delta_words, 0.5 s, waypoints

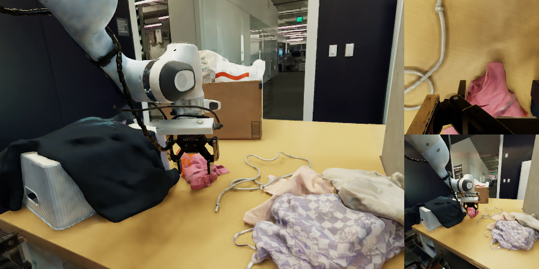R -40 302 672, 2 100 4, -98 1 18, 80. Camera 359, -2 27 96, 100 6 0

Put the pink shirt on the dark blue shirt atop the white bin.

R right 7 down 35 away 5 tipaway 1 ccw 3 tipright 1 close 1
